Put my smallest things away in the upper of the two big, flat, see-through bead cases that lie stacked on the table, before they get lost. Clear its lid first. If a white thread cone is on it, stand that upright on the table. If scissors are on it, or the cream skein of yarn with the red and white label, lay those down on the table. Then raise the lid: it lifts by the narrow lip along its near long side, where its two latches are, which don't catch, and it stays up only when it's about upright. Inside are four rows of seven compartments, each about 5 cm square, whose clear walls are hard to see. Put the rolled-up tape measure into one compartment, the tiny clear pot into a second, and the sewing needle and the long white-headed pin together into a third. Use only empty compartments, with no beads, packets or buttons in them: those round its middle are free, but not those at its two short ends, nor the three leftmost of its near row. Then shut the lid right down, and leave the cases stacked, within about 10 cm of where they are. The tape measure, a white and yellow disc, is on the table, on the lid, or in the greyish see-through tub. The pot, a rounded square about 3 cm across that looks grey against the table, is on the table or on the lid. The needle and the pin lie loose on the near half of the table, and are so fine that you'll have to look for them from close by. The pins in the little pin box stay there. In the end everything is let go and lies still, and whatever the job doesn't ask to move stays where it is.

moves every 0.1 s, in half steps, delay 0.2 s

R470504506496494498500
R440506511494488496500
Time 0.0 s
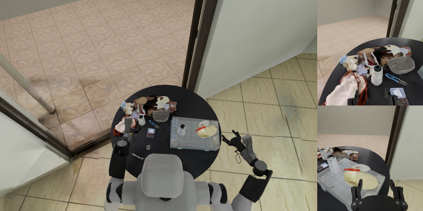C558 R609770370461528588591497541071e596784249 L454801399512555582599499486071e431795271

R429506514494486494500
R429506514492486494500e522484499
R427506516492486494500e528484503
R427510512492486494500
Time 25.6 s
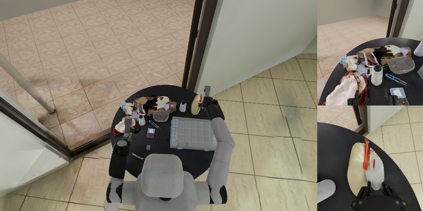C558 R588814449510590541597500477026e589739343 L454801399512555582599499486071e431795271

R498488508
R500488506
R500488506
R498488506
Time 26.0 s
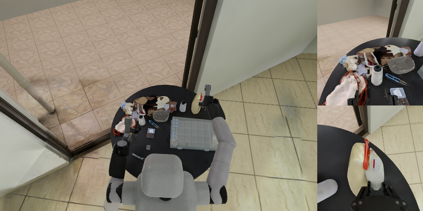C558 R588813449510590542597500478026e590738342 L454801399512555582599499486071e431795271

R500492506
R500496504
hold
hold
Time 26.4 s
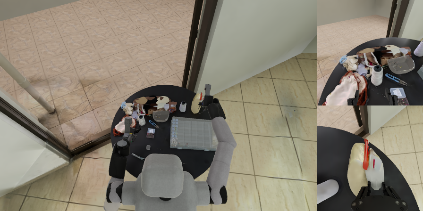C558 R589812450510590542597500477026e590738342 L454801399512555582599499486071e431795271

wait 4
R493500486
R486500471
R489504477
R491512478
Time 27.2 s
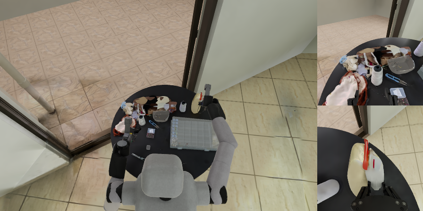C558 R587811447510590543597500477026e593738341 L454801399512555582599499486071e431795271

R491514478
R493514478
R497516488
R498518494
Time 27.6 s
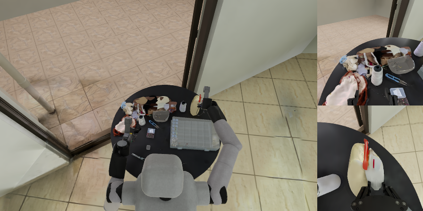C558 R585813444510590543597500477026e597739339 L454801399512555582599499486071e431795271

R500520496
R500518496
R502514496
R502514496
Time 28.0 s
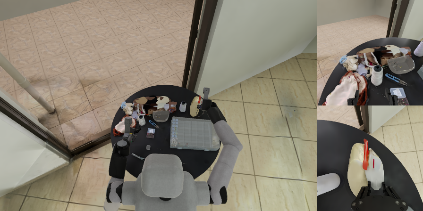C558 R585815444509590543597501477026e597740338 L454801399512555582599499486071e431795271

R502514496
R500516496
R500512498
R500508496
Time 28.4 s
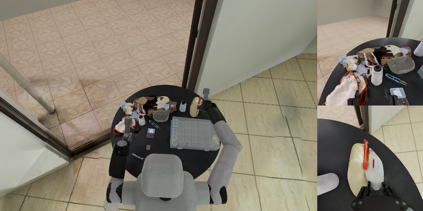C558 R585816444509590543597501477026e597741338 L454801399512555582599499486071e431795271

R500506496
R500506496
R500506496
R500504496
R500504498
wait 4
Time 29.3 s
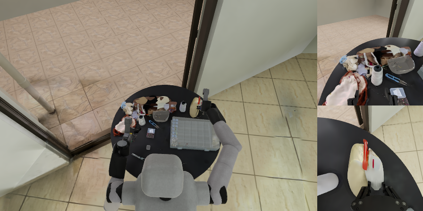C558 R585817443509590543597501477025e597741338 L454801399512555582599499486071e430795271

R500500500498500498532 L518490493510510505500
R500500500498500500532 L535478486523520511500
R500498500500500500526 L549480477525526515500
R500496502502500500508 L553486473523526515500
L559488471523526515494
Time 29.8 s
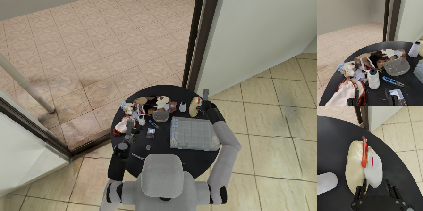C558 R585818443510590542597500477055e596741339 L460796397519544588597508475071e425792266

L565488471523526515494
R500470496 L568490468521524515492
R500440494 L568492468521524513495
R498446500 L545498480512516507500
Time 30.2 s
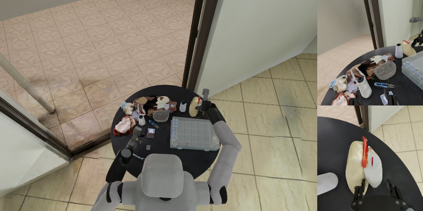C558 R585815442510590542597499477056e598740338 L474791391532529590588526460063e416787261

R505460482502490502500 L543502480512516507495
R514468455502480502500 L559496475521520511495
R518472465502486500500 L547504478512516509500
R520484457502482500500 L545506480510514507500
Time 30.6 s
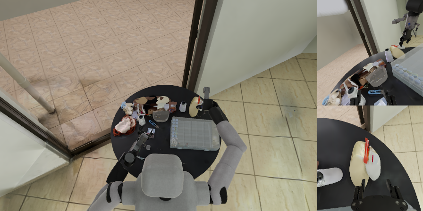C558 R586807437506590543599501485056e606737332 L484790387541521589581537454057e412785261

R517488441504472502500 L555498477516516509500
R527492441502478502500 L551500479514516509500
R525490441502478502494 L551502479516516509492
R521488437504472500494 L559502477518518509492
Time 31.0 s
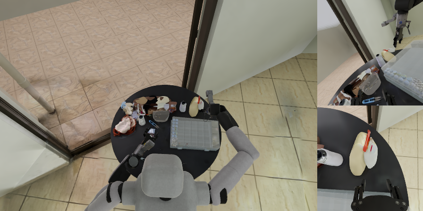C558 R589805428498589545600502500056e616734323 L493790383549515586574546450057e411784262

R525490443502476500500 L553506477514516507495
R521490445502478502495 L555506477513514511494
R521488443502476502500 L563506475511512517495
R523490441502476502500 L565504475511512515500
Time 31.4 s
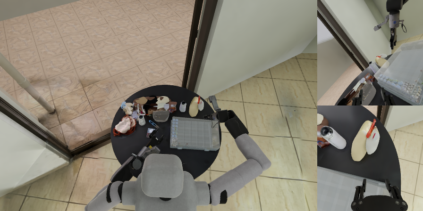C558 R593803416489588546598502519049e625732310 L504790379557509582564557449048e411785265

R521490443504478502495 L567504473511512515494
R521490441504478502495 L569510472509512520495
R523490439502476500500 L571510472509512520500
R516492465502486500500 L543504484507506510500
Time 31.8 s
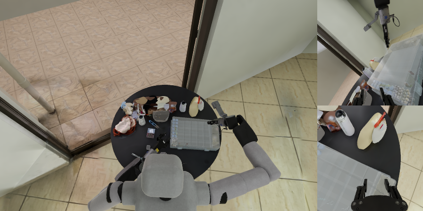C558 R597801404480587544593503537043e630730299 L517792373562511577551569449040e414787269

R512492465502486502500 L543508482505508512495
R513490449502476502500 L555514477509510520495
R523490443502476502500 L565514475509510518500
R523488441504476502492 L567520475509512520500
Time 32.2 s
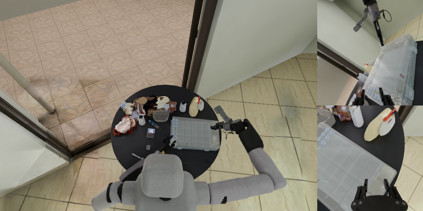C558 R600799395473587541586503551042e632728289 L528793369566514574539578451036e418790274

R523488437504474502492 L567522473511512521500
R521490443502478502495 L557518477511510519500
R521490443502478502494 L555524477509512520500
R521490437504472502495 L557528477511512521500
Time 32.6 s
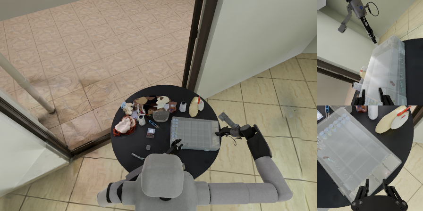C558 R604797381463586536573503568034e633727277 L542798363569519570521587455036e424793280

R521490445504478500500 L549526481509510520500
R523490443502478500500 L545530482509512520500
R521488437502472502500e496480464 L543534484511512521500
R523492447502478502500e496478470 L537532486509510520500
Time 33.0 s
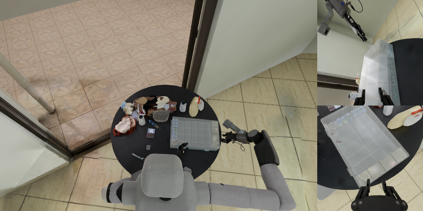C558 R607795370457585531561502580031e633726270 L550804360571524566506592460036e428794285

R527500439500478500500 L522514493504506508500
R525496437502476500500 L506504498
R523492447502480500500
R514496469500490500500
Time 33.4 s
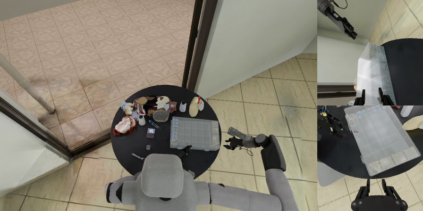C558 R612793358450583524545501590031e632724264 L555807358572527564497593464036e430794289

R513498475500492500500
R511498471502488500500e498480494
R513498471502488500500e498478494
R511502473498490500500
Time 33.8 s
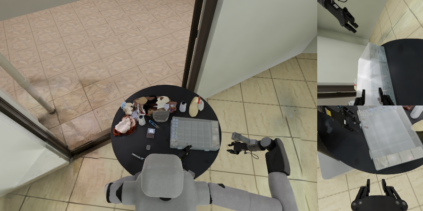C558 R614792352448583521536499593031e632722261 L555807358572527564497593464036e430794289

R507500480498494500500
R505498486500496500500
R505498488502494500500
R505498490e498482502
